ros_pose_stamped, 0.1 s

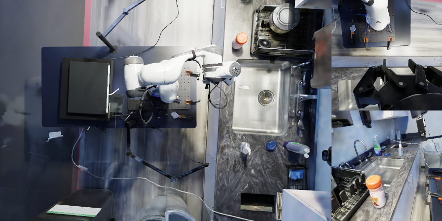R 263 48 434, -22 11 -97, 6 99 10, 67. Camera 47 -187 2157, -4 1 -100, 100 -3 -4
pose: {position: {x: 0.2634, y: 0.0484, z: 0.4344}, orientation: {x: -0.027, y: -0.992, z: -0.052, w: 0.115}}
gripper: {position: 0.0666}

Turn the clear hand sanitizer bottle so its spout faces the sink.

pose: {position: {x: 0.2982, y: -0.0179, z: 0.4302}, orientation: {x: -0.119, y: -0.987, z: -0.036, w: 0.103}}
gripper: {position: 0.0602}
